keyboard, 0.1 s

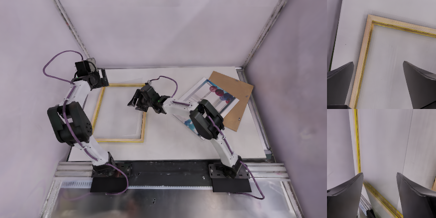R -199 755 473, -71 55 44, 62 78 4, 56. L -408 693 595, -16 66 73, 98 0 21, 85. Camera 856, -2 86 51, 100 3 0

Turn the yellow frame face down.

R> a1 f1 l3 x1
